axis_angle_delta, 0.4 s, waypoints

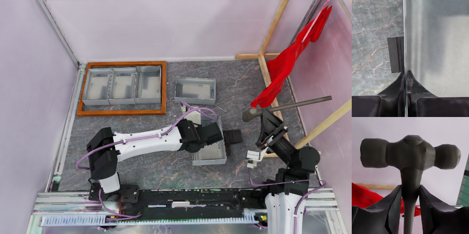R 225 -233 323, 73 67 11, -27 13 95, 25. L 189 -1 148, 58 1 -81, 8 -100 4, 3. Camera -165 30 998, 48 4 -88, 5 -100 -2

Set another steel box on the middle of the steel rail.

right position: -0.1 -0.1 0.8; rotation: -0.18 -0.96 -0.20 2.6; gripper: 0.0
left position: 0.5 0.8 -0.5; rotation: 0.61 -0.56 0.56 5.5; gripper: 0.0
